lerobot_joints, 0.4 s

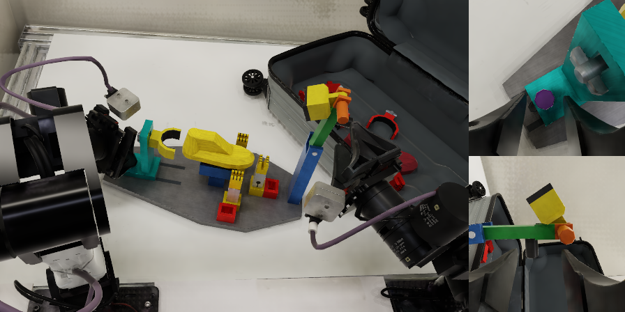R joints 91 57 18 48 62 -92, 160 -75 257, 87 48 8, -2 -12 99, 48. L joints 17 76 26 -1 47 40, 292 281 56, 63 -58 -52, -67 -74 1, 39. Camera -252 190 710, 63 -15 -76, -8 -99 13
{"right_j1.pos": 90.7, "right_j2.pos": 57.5, "right_j3.pos": 18.4, "right_j4.pos": 47.8, "right_j5.pos": 61.9, "right_j6.pos": -91.9, "right_grip.pos": 55, "left_j1.pos": 17.0, "left_j2.pos": 76.2, "left_j3.pos": 26.3, "left_j4.pos": -0.6, "left_j5.pos": 47.3, "left_j6.pos": 40.4, "left_grip.pos": 45}

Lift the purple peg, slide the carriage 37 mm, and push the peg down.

{"right_j1.pos": 85.1, "right_j2.pos": 55.8, "right_j3.pos": 16.2, "right_j4.pos": 44.4, "right_j5.pos": 56.9, "right_j6.pos": -90.1, "right_grip.pos": 55, "left_j1.pos": 17.0, "left_j2.pos": 76.2, "left_j3.pos": 26.3, "left_j4.pos": -0.6, "left_j5.pos": 47.3, "left_j6.pos": 40.4, "left_grip.pos": 45}
